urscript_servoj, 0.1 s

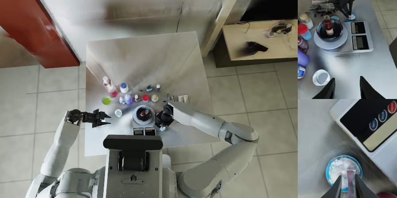R joints -48 -51 89 105 11 -1 69, 346 -135 29, -35 19 -92, 64 77 -8, 19. L joints -22 40 4 -122 1 16 78, 339 192 188, 2 -79 -62, -100 -2 -1, 34. Camera 80 -46 1426, 31 0 -95, 2 -100 0
servoj([-0.8383, -0.8930, 1.5566, 1.8241, 0.1837, -0.0223, 1.2121]) # right
rq_move(201) # right
servoj([-0.3805, 0.6987, 0.0639, -2.1368, 0.0107, 0.2773, 1.3589]) # left
rq_move(158) # left

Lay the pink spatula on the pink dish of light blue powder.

servoj([-0.8344, -0.8896, 1.5558, 1.8170, 0.1838, -0.0235, 1.2051]) # right
rq_move(255) # right
servoj([-0.3825, 0.6959, 0.0610, -2.1377, 0.0089, 0.2764, 1.3558]) # left
rq_move(160) # left
